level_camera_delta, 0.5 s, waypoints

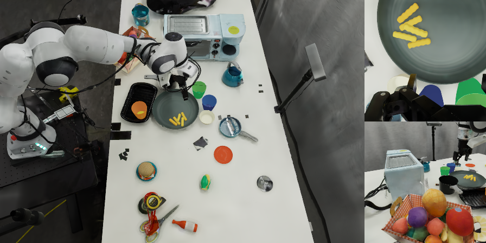R 15 1071 712, 13 98 -13, -21 15 97, 88. Camera 1207, 1 89 46, 100 -1 0

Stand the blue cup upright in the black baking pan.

R571514516508564453501
